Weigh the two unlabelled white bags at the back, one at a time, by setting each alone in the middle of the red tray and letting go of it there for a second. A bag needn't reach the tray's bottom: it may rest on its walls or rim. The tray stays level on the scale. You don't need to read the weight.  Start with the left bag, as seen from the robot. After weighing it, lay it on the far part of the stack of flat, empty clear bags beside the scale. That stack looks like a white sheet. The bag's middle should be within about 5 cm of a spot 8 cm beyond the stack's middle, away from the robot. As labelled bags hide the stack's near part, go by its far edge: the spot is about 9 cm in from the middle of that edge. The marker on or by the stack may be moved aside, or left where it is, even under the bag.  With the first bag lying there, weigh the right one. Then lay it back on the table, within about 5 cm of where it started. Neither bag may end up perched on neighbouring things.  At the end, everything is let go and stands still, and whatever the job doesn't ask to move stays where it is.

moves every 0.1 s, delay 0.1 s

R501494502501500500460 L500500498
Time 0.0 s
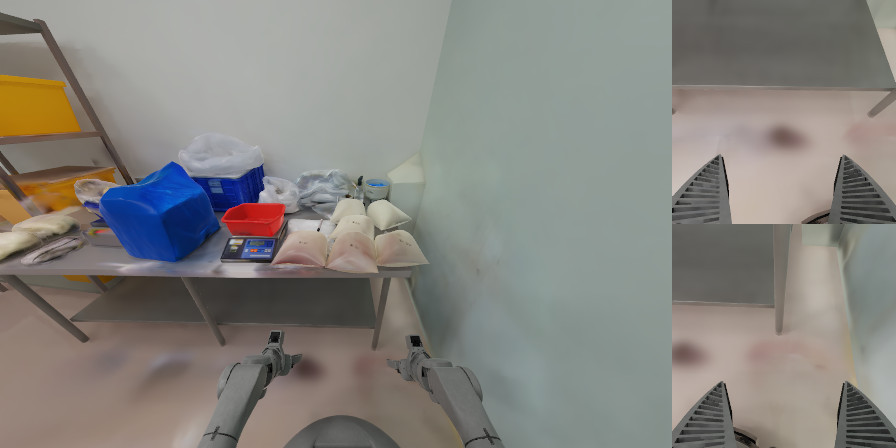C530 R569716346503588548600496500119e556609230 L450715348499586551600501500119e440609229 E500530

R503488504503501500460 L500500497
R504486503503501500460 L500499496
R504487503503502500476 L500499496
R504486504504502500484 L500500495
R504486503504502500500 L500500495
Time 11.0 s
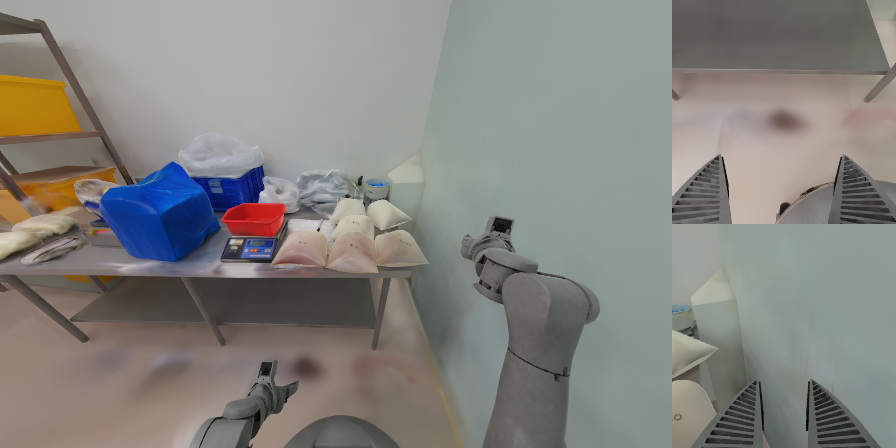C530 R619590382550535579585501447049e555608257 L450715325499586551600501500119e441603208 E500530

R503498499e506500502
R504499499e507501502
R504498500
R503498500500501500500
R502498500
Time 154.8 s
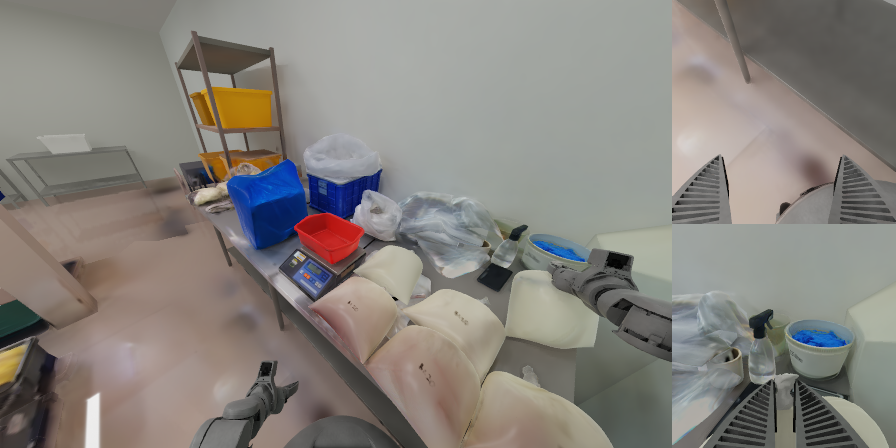C532 R679607362552534578584499445019e614591216 L452718325500586551600501499119e441606208 E500530

R501465502512503493490
R502467502511503494490
R502466502509502495490
R501464503507502496490
R500460505507502496490
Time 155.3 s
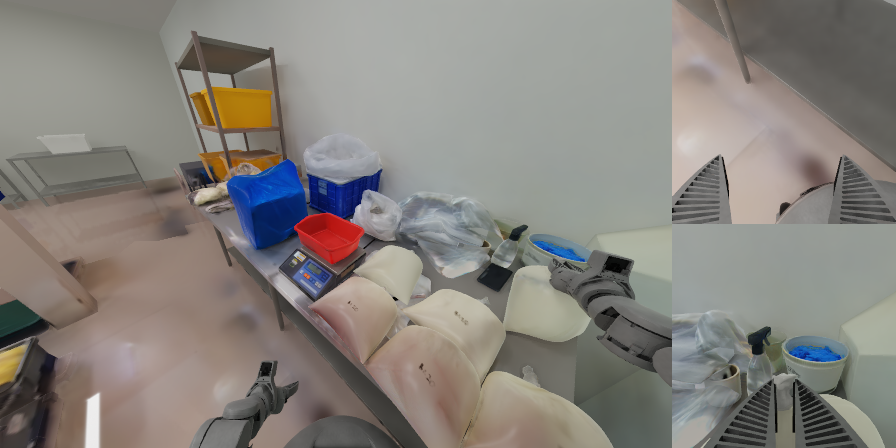C532 R678602362556525579582499442018e610594214 L452718325500586551600501499119e441606208 E500530

R499459505507502496490
R498460506506502496490
R497461506506502496490
R497461506506501496490
R498464505506501497490
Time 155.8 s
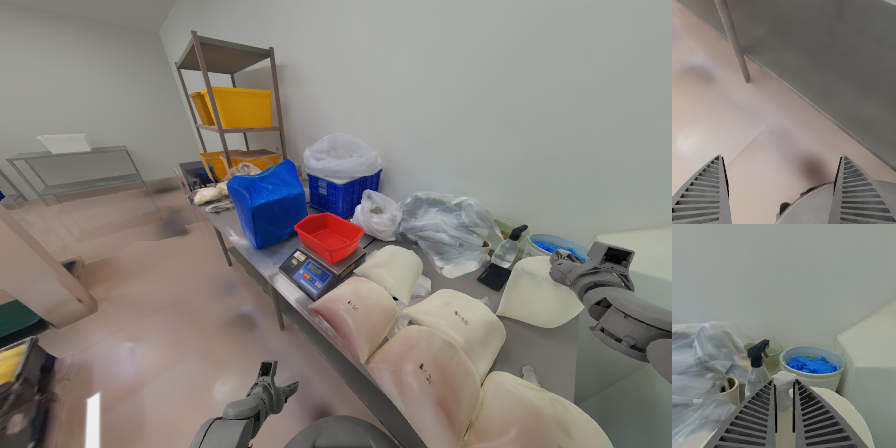C532 R676595363559522578580498440018e611594215 L452718324500586551600501499119e441606208 E500530

R499462504507501497490
R500459504507502496490
R499456504507502495490
R498455505508502495490
R498455505508502496490
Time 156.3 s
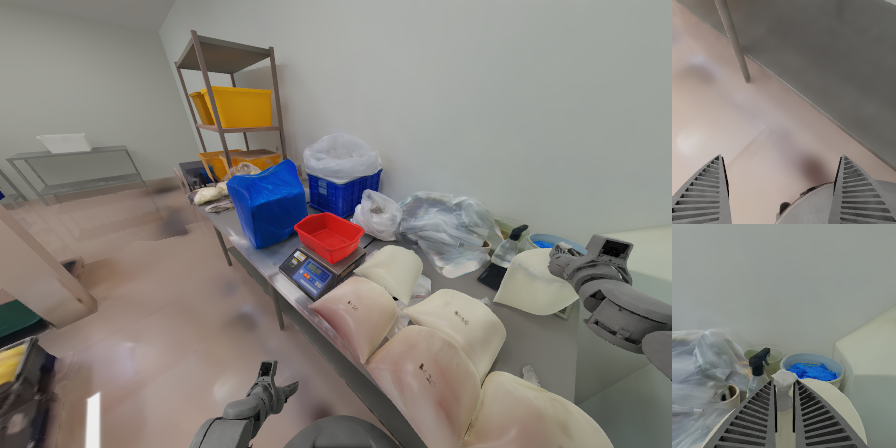C532 R674590364561520577579498438018e611594217 L452718324500586551600501499119e441606207 E500530

R498453504508502496490
R499451503508502495490
R500457503507501496490
R499459502507501496490e496506510
R499457502507502496490e495508512
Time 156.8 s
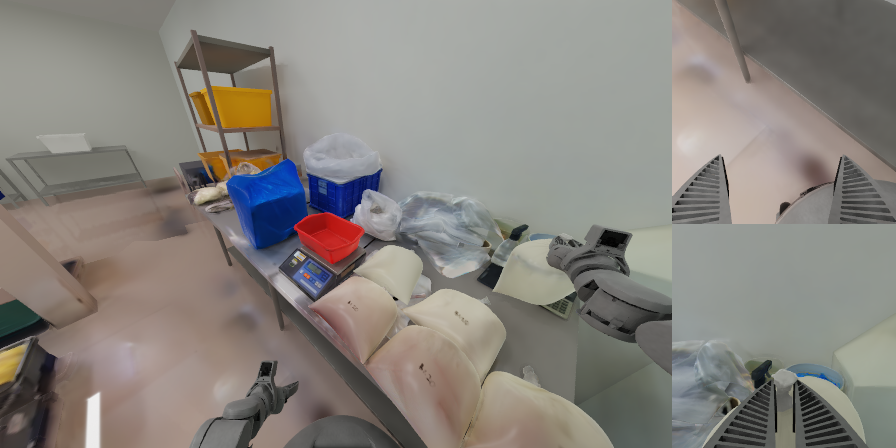C532 R672585365562517576578498437018e611595220 L452718324500586551600501499119e441606207 E500530

R500452501508503495490
R501450501509503495490
R500453501508503495490
R500453501508503494490
R500452500508502495490e494508516
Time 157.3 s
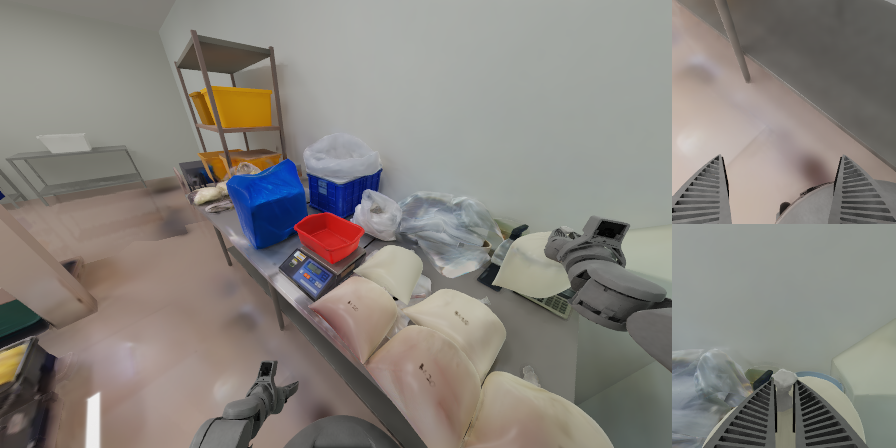C532 R671577366565513575576498435018e610597225 L452718324500586551600501499119e441606207 E500530

R500456499507502495490e491509515
R501456498508503496490
R502455498508503495490
R501453498508503495490
R500452498508503495490e492507519
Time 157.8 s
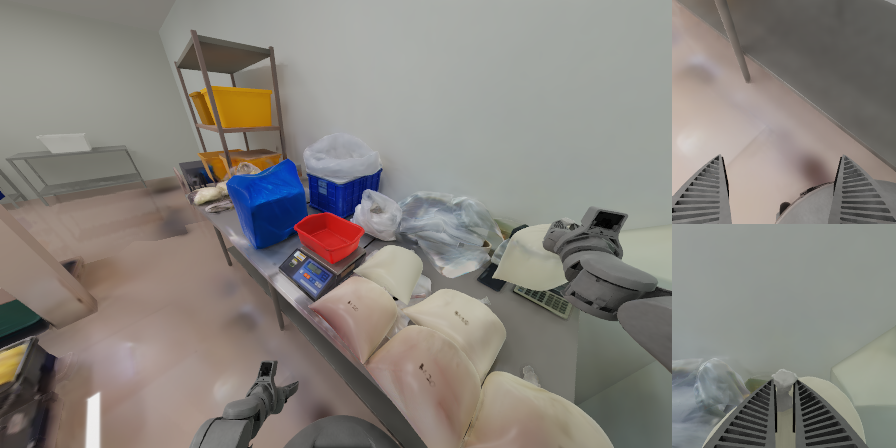C532 R669571368566510574575498433018e607600231 L452718324500586551600501499119e441606207 E500530

R500452498508503495490e488509522
R500454498508503496490
R499455497508503496490
R501459495507503496490
R496463496507502496490e486508517
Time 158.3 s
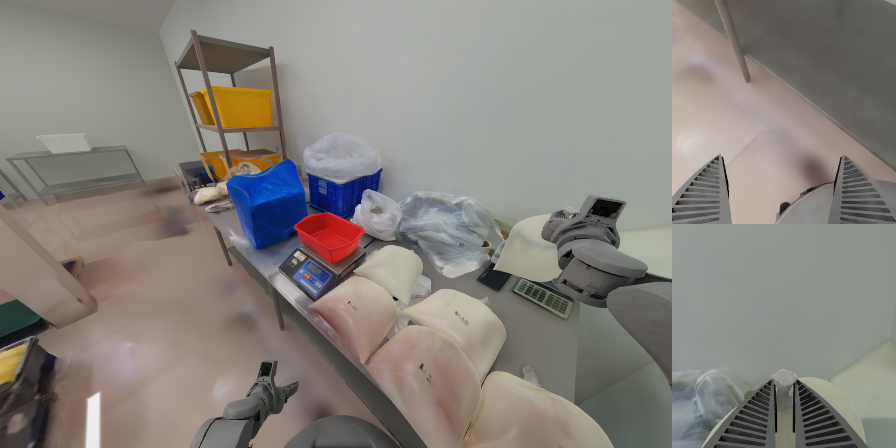C532 R667563369568506573573498432018e604603238 L452718324500586551600501499119e441606207 E500530

R491467496506502497490e479511518
R488469497507501498490
R488469496507501498490
R491468493507502497490e482507515
R491467493506503497490e477508519
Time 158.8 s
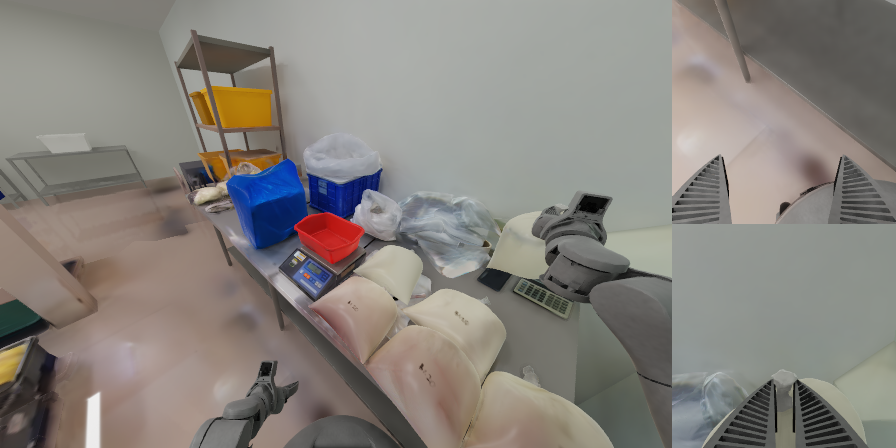C532 R661562370568505573573497432018e598606243 L452718324500586551600501499119e441606207 E500530

R489469495506502498490
R493471495506501498490
R494470494507502498490e483504512
R493471493506503498490e477505515
R489471495506502499490
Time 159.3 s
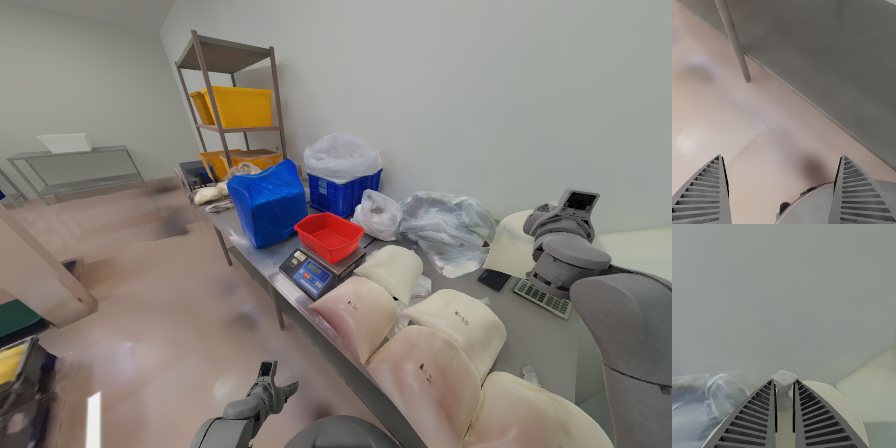C532 R655560370569505572572497431018e589609249 L452718324500586551600501499119e441606207 E500530

R487471496506501498490
R489471494507501498490e481503510
R491471492507502498490e477503511
R490472493506502499490
R492474495506501499490
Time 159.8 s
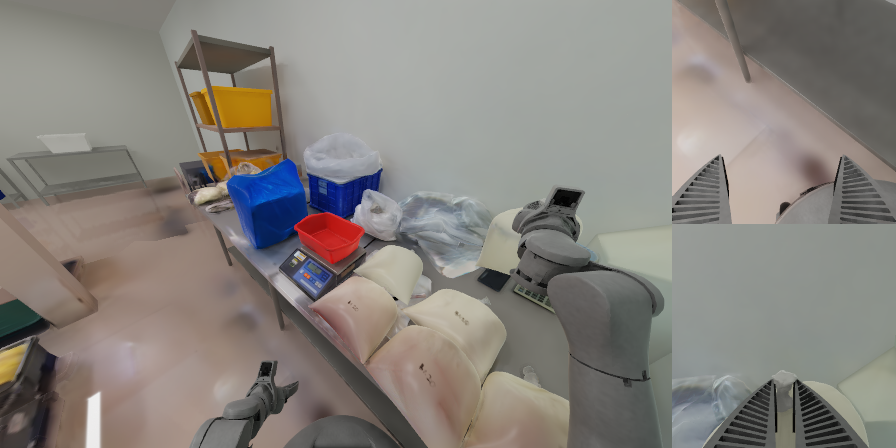C532 R647559371569504573573497431018e580611253 L452718324500586551600501499119e441606207 E500530

R493473494506502499490
R493472493506503498490e483500509
R490471494507502498490e480500509
R489473494507501499490
R487475495506501499490
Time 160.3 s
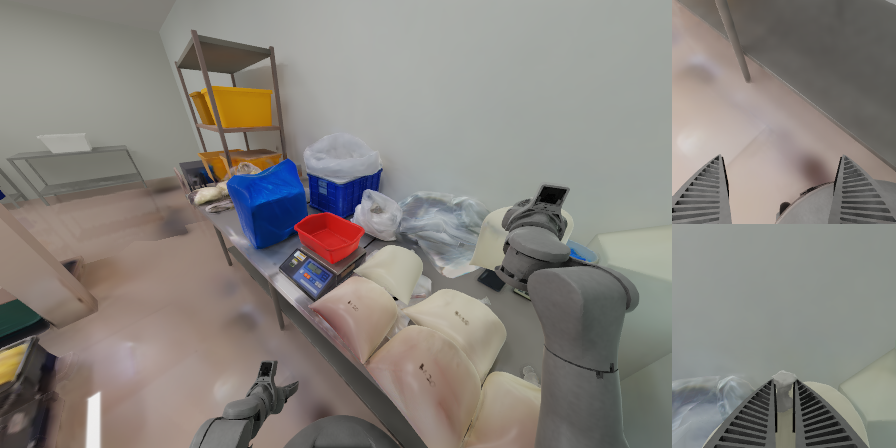C532 R641557372569503572572497431018e573611256 L452718324500586551600501499119e441606207 E500530

R488473494506502499490
R491472492506502499490e482498508
R497473492506502499490e483498506
R495475493506502499490
R490476495506501499490
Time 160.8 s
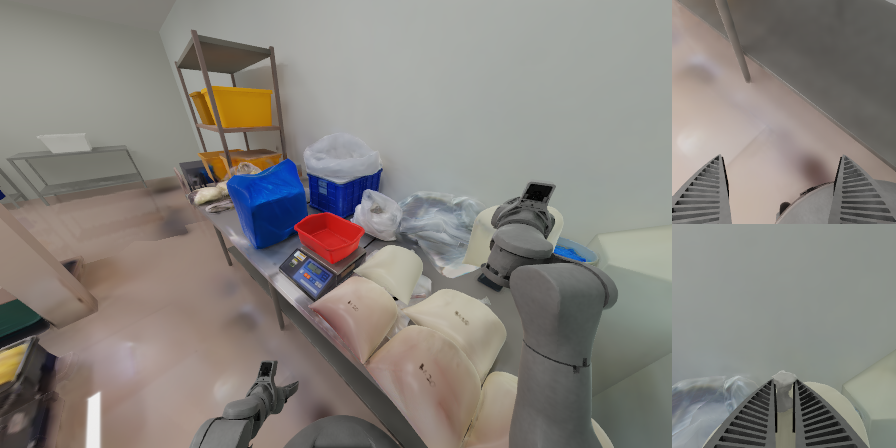C532 R635556373570503572572496431018e567611258 L452718324500586551600501499119e441606207 E500530

R488475495506501499490
R490474493506502499490e483497505
R491474492506502499490e480497505
R490475493507502500490
R487476496506501500490
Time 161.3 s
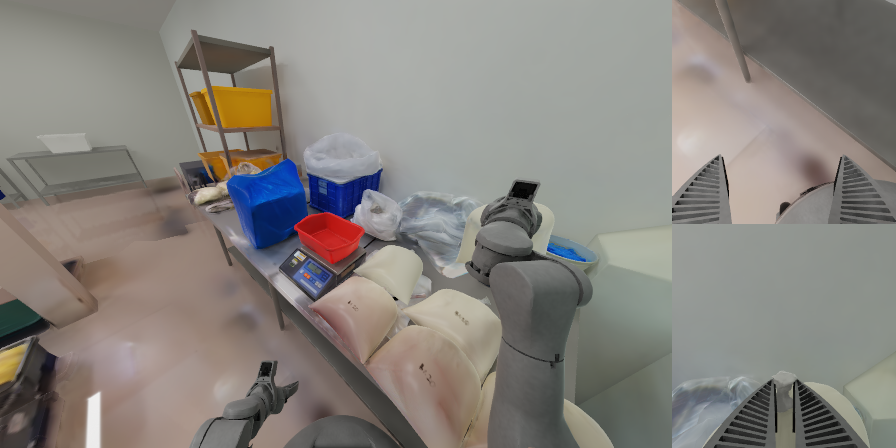C532 R628555373570502572572496430018e561611259 L452718324500586551600501499119e441606207 E500530

R493476496506501500490
R497477494506502499490
R495478492506503499490e484497501
R490477495506502500490e480496501
R487478497506500500490
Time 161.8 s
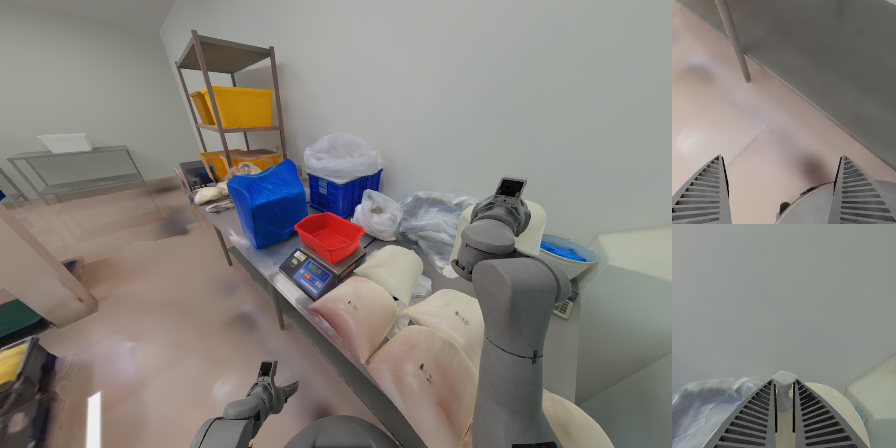C532 R622553373570502571571497430018e556610259 L452718324500586551600501499119e441606207 E500530

R486478498505500500490
R489478495505502499490e485496501
R492478494506502499490e483495500
R495480495506501500490
R491479497506500500490
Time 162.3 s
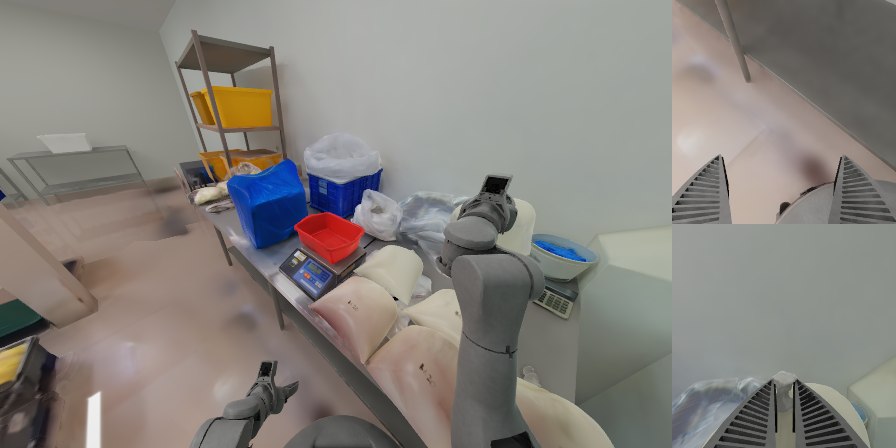C532 R615552374570502572572496430018e549609259 L452718324500586551600501499119e441606207 E500530

R489477496506501500490
R490476495506502500490e485495501
R490476495506502500490e484494499
R489478496506501500490
R487477498506500500490
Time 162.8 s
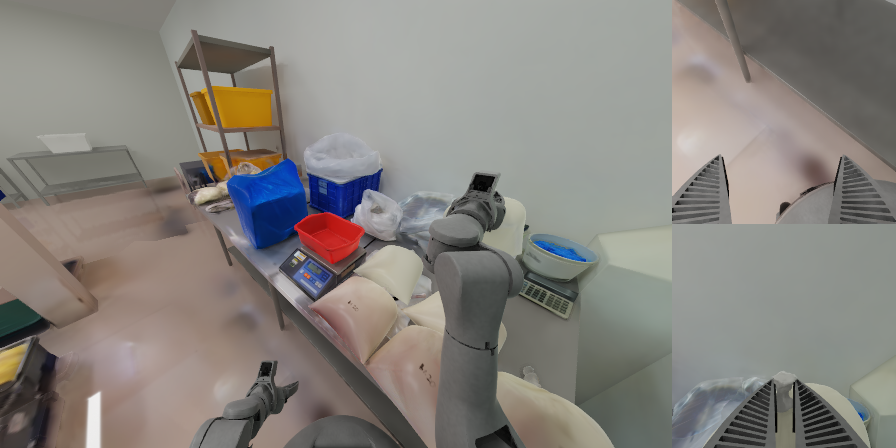C532 R608551375570502572572496430018e544607259 L452718324500586551600501499119e441606207 E500530

R488476496506501499490
R495477494507502499490e489495498
R496478494506502500490e487495497
R491478495506502500490
R485478498506500500490
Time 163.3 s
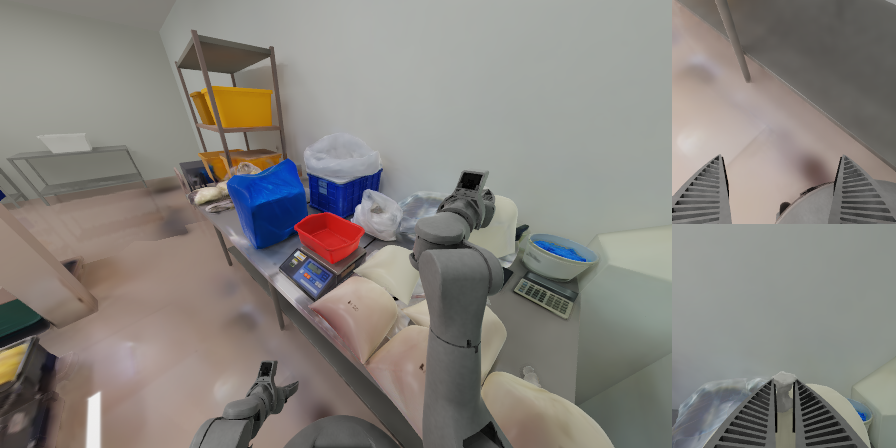C532 R603550375570501571571496430018e540606258 L452718324500586551600501499119e441606207 E500530

R486478498506500500490
R489475495507502500490
R490475495507502499490
R489475496507501499490e487493497
R494476495506501500490e487493497
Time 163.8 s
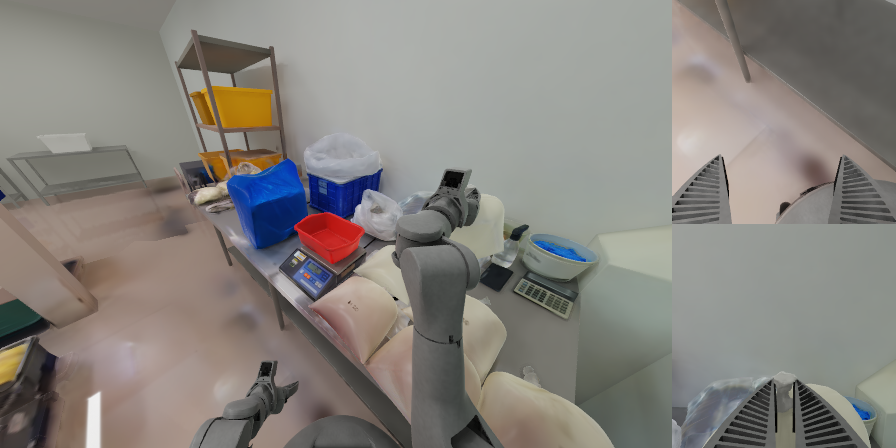C532 R595549377570500572572496430018e536604258 L452718324500586551600501499119e441606207 E500530

R499474492506500501490
R502470491505500500490
R504465488505500500490
R505464488505499500490
R504465488505499501490
